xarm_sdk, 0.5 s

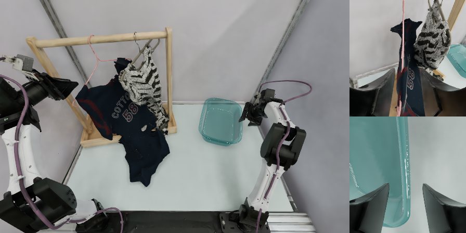R 486 -420 123, 50 7 -86, -30 -92 -25, 56. L 379 392 475, 89 -46 8, -46 -88 9, 40. Camera -111 -7 825, 67 0 -74, 1 -100 0
right.set_servo_cartesian([485.9, -420.1, 123.4, -164.0, -26.2, -25.5])
right.set_gripper_position(545)
left.set_servo_cartesian([378.7, 391.6, 475.3, 48.7, -83.3, 103.7])
left.set_gripper_position(396)

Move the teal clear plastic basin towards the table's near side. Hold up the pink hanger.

right.set_servo_cartesian([488.1, -422.2, 136.3, -163.9, -27.7, -24.6])
right.set_gripper_position(550)
left.set_servo_cartesian([434.6, 382.2, 498.4, 9.2, -81.3, 143.8])
left.set_gripper_position(392)
